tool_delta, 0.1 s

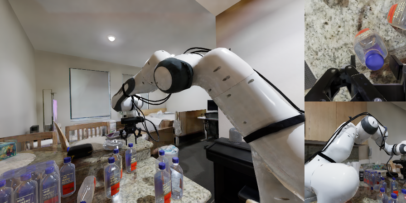R -145 271 787, 3 100 -1, -96 2 -27, 56. Camera 455, 0 0 100, 100 3 0

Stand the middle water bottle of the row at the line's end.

R497504514497498498499
